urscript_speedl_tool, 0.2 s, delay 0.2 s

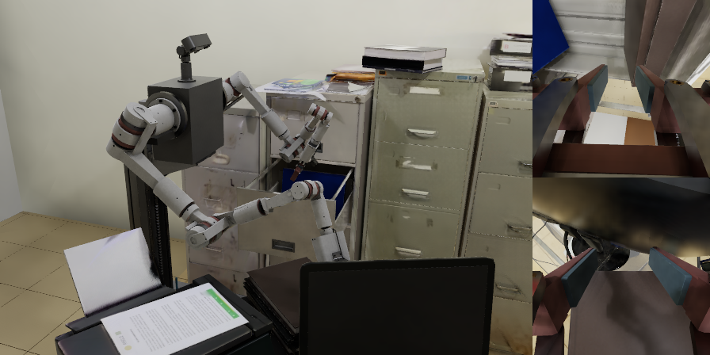R 209 758 1099, 24 85 -47, -89 0 -46, 56. L 124 722 1998, -39 88 29, -35 15 -93, 32. Camera 1007, 0 34 94, 100 0 0

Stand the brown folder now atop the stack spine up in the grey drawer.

speedl(in_tool([-0.021, -0.001, 0.024, -0.01, -0.01, -0.01]), a=5) # right
rq_move(71) # right
speedl(in_tool([0.000, 0.000, 0.000, 0.00, 0.00, 0.00]), a=5) # left
rq_move(147) # left
